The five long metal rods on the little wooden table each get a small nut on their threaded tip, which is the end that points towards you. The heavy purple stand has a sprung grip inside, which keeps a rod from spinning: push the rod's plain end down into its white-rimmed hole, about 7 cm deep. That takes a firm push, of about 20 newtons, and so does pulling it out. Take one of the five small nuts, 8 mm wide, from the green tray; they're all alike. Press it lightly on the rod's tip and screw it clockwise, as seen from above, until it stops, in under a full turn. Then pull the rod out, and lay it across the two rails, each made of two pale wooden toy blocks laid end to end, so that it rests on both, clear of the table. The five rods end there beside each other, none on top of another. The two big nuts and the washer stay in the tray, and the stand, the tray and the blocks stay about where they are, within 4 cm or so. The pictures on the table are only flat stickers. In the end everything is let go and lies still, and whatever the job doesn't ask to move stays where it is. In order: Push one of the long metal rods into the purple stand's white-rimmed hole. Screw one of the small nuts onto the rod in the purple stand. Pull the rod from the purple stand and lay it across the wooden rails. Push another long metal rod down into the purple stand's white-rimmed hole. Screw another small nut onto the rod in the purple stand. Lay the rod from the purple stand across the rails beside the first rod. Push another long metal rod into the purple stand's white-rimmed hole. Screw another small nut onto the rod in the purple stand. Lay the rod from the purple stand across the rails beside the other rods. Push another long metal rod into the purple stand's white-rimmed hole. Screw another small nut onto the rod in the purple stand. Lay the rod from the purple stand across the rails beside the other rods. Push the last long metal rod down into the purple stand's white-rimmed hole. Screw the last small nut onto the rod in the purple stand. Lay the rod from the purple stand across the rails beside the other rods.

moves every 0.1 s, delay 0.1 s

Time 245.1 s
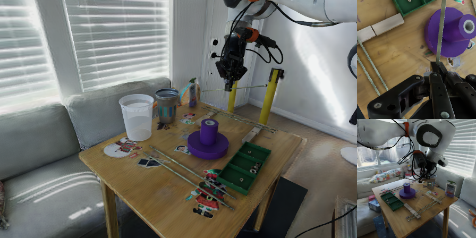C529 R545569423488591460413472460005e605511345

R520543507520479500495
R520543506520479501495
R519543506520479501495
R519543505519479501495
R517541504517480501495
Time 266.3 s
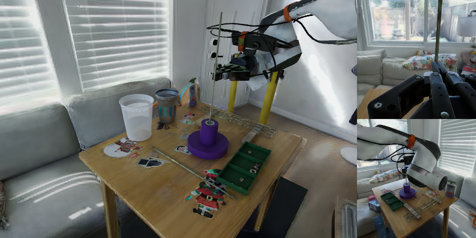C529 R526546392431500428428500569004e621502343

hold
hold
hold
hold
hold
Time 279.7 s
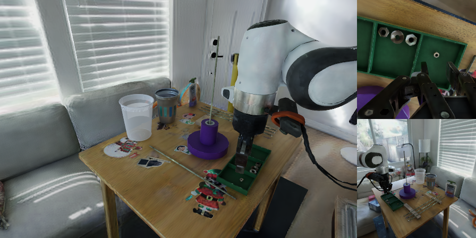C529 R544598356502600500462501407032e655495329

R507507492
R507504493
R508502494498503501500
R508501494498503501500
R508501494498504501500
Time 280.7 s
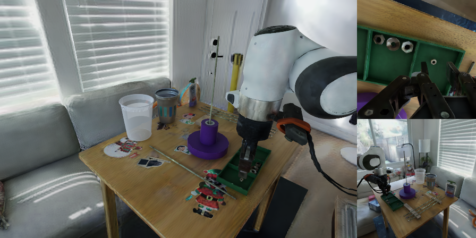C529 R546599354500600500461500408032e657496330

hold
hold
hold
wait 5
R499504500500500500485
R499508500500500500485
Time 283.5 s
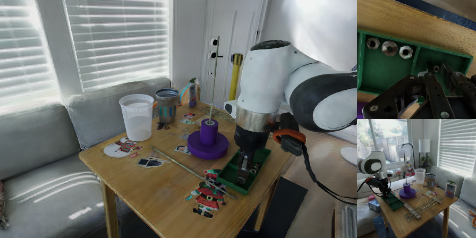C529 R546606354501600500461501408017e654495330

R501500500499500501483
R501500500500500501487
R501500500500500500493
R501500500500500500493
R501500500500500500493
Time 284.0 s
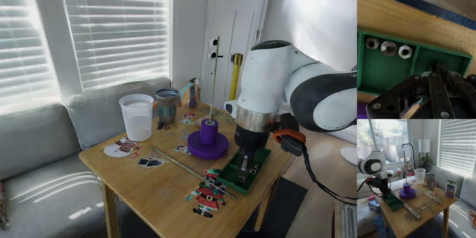C529 R546606354500600500461500408008e655495330

R501487500
R501474501
R499455505500491500493
R497439510500484499493
R493428515501477499493
R491425518501473499493
R491426519501472498493
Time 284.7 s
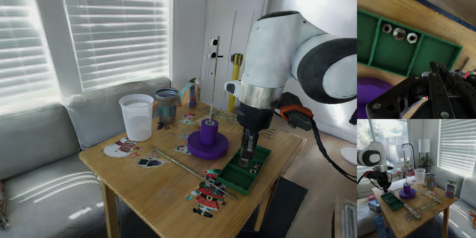C529 R545590356498600499474499403008e660496330

R490429520501471497493
R489430519501471497493
R487430518501470497493
R486430518501470497493
R484431519502470497493
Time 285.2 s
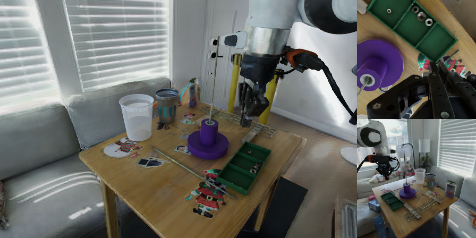C529 R543565363497600499510499400008e661496331

R482431520502471496493
R480431521502471496493
R478430522501471496493
R476429523501471496493
R474427526501471496493
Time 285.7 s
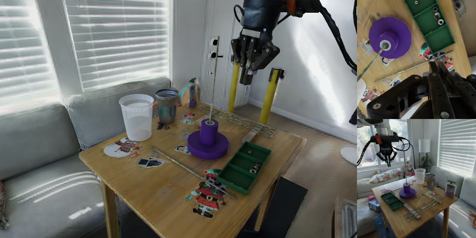C529 R541537371497600499548500412008e651496332

R472426529502471496493
R469434531503474496493
R467442532504476496493
R467464531504482496493
R469483528505487495493
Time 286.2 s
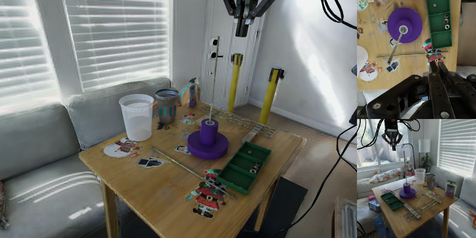C529 R537515381496600496570500429008e632497333

R472497523505491495493
R477501515505494495493
R482502510504495496493
R485502507503496497493
R488502506502497498493
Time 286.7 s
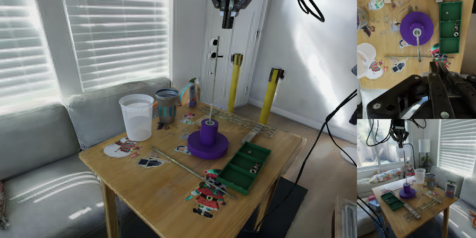C529 R530514390498600499576501436008e615503336

R489504505502498498493
R490505505501498497493
R489505504501497497493
R489505504501497497493
R490505502502498497493
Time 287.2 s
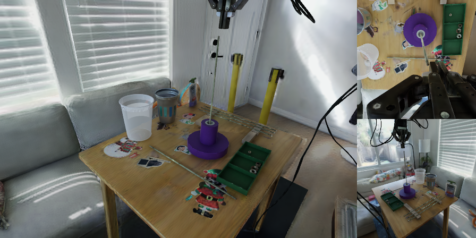C529 R529514393498600498577501436008e612505338

R491504499502498497493e485509504
R492503496502498498493
R493502496502498498493
R493502496501498498493
R494502496501498498493
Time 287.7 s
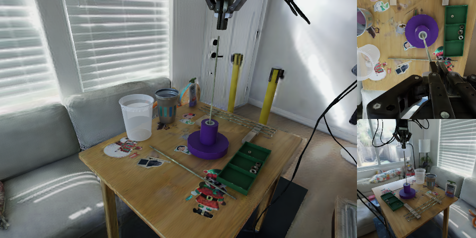C529 R528515394499600499578500437008e610506339

R495502497
R496501499
hold
R501499501
R502499501
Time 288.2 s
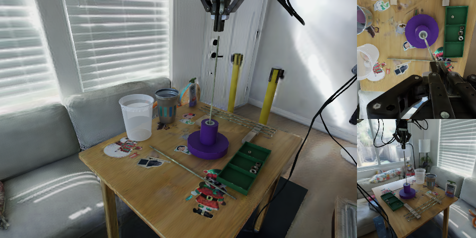C529 R526516393501600500578500438008e608508340

hold
R501499498
R500500497
R500500497
R501500498
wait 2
R501502498
R502505498
R501506498
R500507499
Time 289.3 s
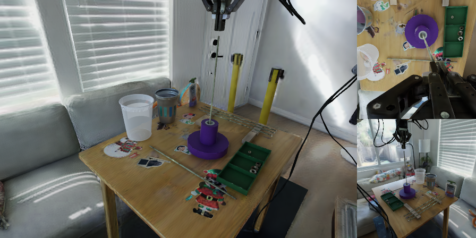C529 R527516393500600500579499438008e608508340

R500506500
R500505501
R500504502
R500504503
R500504503503502500493
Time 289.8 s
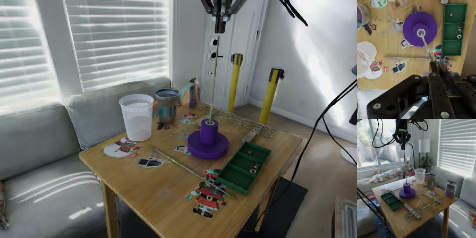C529 R527517392500600498579499439008e610506339

R500504503503502500493
R500503502
R501502500
R501502501
R501502502
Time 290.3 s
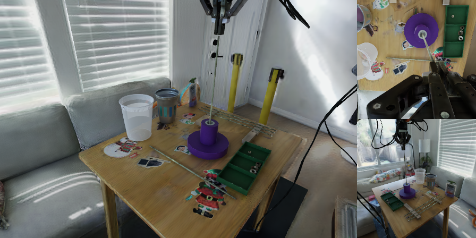C529 R527518392500600500579500439008e611505337

R500502501
hold
R500501500
R500502500
R500502500
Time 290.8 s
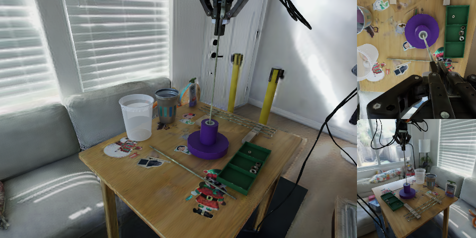C529 R527518393500600500578500438008e613504337

R500503500
R500504500
R500504500
R500503499
R500502499
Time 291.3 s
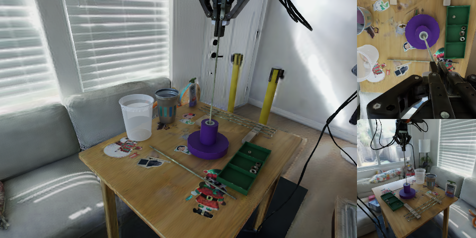C529 R527519393500600500578501438008e613504336

R500502499
R500502499
R500502499
R500502499
R500502499
R500502499
R500502499
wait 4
R501502500499523499493
R500502500499546499493
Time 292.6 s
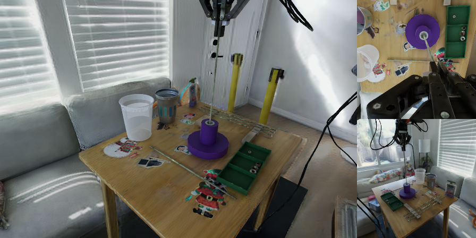C529 R527519393499600501576501436008e614504336

R500502500499563499493
R500503500499571499493
R499503500499574500493
R499503500499576500493
R498503500498577501493
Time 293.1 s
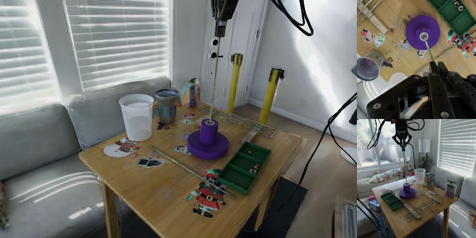C529 R527519393501600502497502400008e614504335

R497503501498578501493
R497503501499575501493
R497502501499555500493
R497502501499556500493
R497502501499561500493
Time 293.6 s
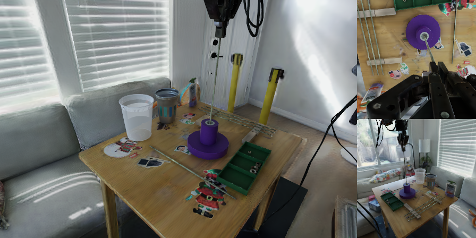C529 R528519393500600501426501433008e614504335

R497501501499570500493
R497501500499574500493
R497501500499576500493e496502501
R497501499500577500493
R497501500500578500493
